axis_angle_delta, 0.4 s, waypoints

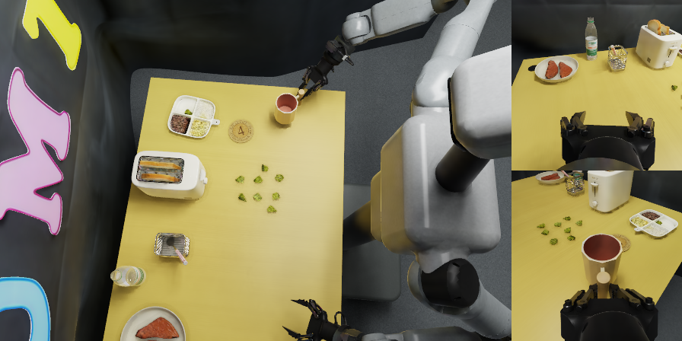R 292 -424 113, 50 50 -71, 71 -71 0, 22. L 289 333 191, 76 -21 -62, -24 -97 3, 79. Camera 391 251 1391, 3 -28 -96, -100 -9 0

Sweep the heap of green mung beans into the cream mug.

right position: -5.8 2.5 0.0; rotation: 0.21 0.02 0.98 1.6; gripper: 0.0
left position: 3.1 -4.5 -0.1; rotation: 0.03 0.99 -0.12 4.9; gripper: 1.6
